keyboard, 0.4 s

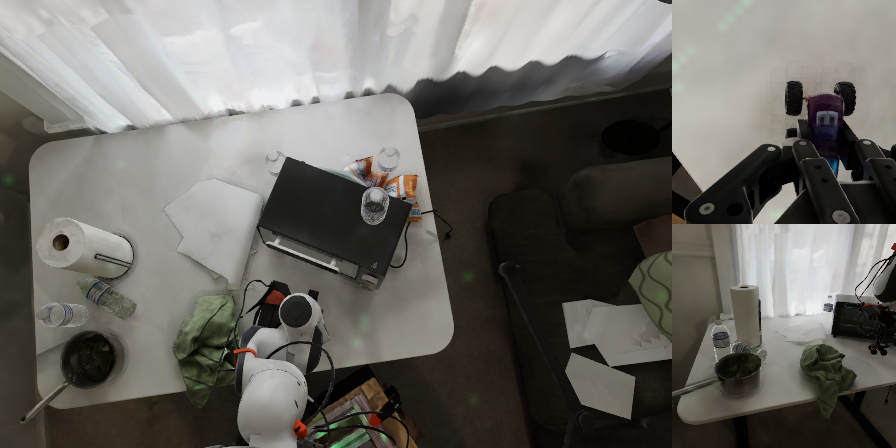R -109 1490 15, 1 100 -2, 29 1 96, 25. Camera 1553, -2 98 18, 100 2 0

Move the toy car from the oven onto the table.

> f12 x25
